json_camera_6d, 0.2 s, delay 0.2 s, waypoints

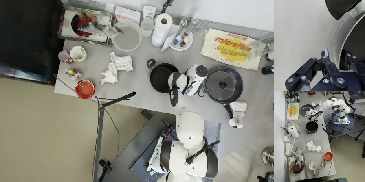R 349 -94 1010, 1 4 100, -100 -2 1, 33. Camera 1090, 0 -4 -100
{"arm": {"position": [0.349, -0.094, 1.010], "rotation": [-0.020, 0.999, -0.044, -1.000, -0.020, 0.008], "gripper": 0.033}}

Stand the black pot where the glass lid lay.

{"arm": {"position": [0.349, -0.093, 1.010], "rotation": [-0.020, 0.999, -0.044, -1.000, -0.020, 0.006], "gripper": 0.000}}
